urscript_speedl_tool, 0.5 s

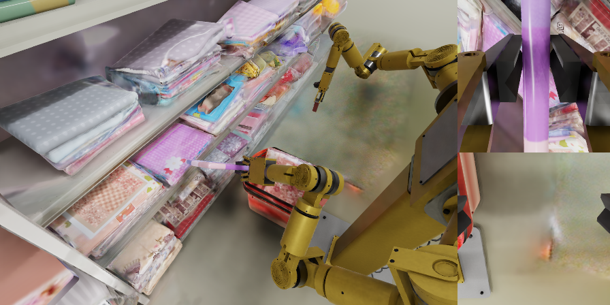R 498 755 1030, 2 100 1, 54 -2 84, 91. L 39 682 538, -37 69 62, -9 64 -76, 20. Camera 1337, 0 74 67, 100 0 0

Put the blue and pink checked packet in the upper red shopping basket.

speedl(in_tool([0.000, 0.000, 0.000, 0.00, 0.00, 0.00]), a=5) # right
rq_move(0) # right
speedl(in_tool([0.062, -0.014, 0.020, -0.04, 0.02, 0.05]), a=5) # left
rq_move(255) # left
